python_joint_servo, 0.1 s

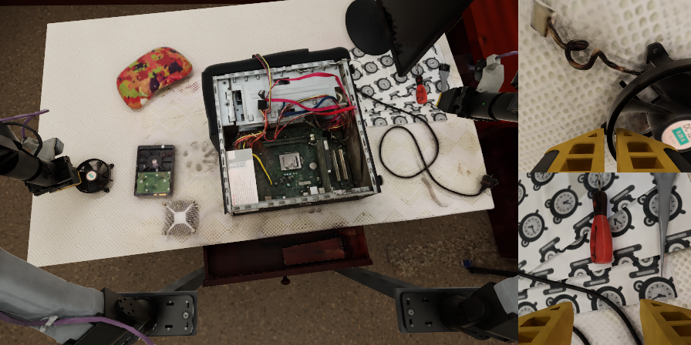R joints -19 128 76 -9 -17 -6, 483 -425 97, 54 12 -83, -9 -97 -20, 39. L joints 41 134 80 -37 0 18, 295 566 35, -1 -1 -100, 38 -92 1, 3. Camera 150 78 706, 24 -1 -97, -1 -100 0
right.servo_j([-0.338, 2.235, 1.329, -0.154, -0.299, -0.101])
right.gripper.move(0.039)
left.servo_j([0.711, 2.330, 1.392, -0.643, 0.002, 0.322])
left.gripper.move(0.003)

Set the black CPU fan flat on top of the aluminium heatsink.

right.gripper.move(0.040)
left.servo_j([0.709, 2.227, 1.370, -0.721, 0.023, 0.278])
left.gripper.move(0.000)
